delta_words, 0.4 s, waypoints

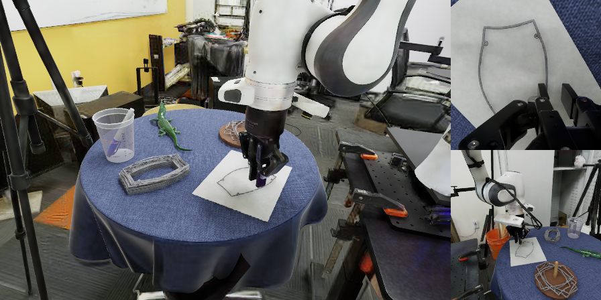R 89 339 454, 2 100 -1, 49 -2 -87, 23. Camera 378, 3 52 86, 100 -6 0

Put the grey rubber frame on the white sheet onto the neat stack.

R left 7 down 25 near 1 tipaway 1 cw 1 tipleft 1
